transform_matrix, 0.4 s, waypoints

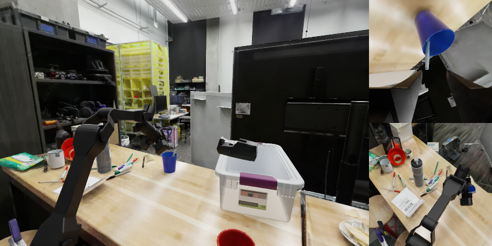R 566 104 163, 71 -21 -67, 58 72 38, 40. Camera -113 -427 442, 83 52 -19, 53 -85 0
matrix: -0.408 0.575 0.709 0.566 0.657 0.724 -0.209 0.104 -0.634 0.380 -0.674 0.163; gripper: 0.040

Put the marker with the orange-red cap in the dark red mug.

matrix: -0.185 0.666 0.722 0.571 0.898 0.413 -0.152 0.129 -0.400 0.620 -0.675 0.156; gripper: 0.041
